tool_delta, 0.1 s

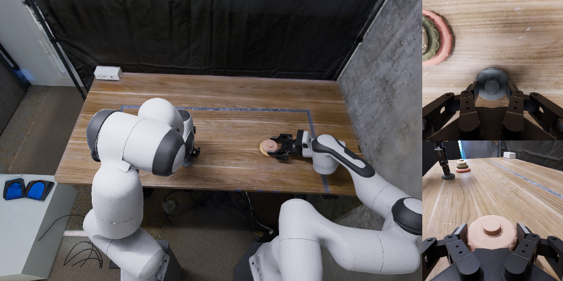R 320 1082 672, -88 38 29, 32 1 95, 75. L -94 1078 594, 0 100 0, 100 0 -2, 43. Camera 1114, 2 84 54, 100 -2 0

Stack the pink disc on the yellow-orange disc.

R497501503499501500465 L500500500500500500496
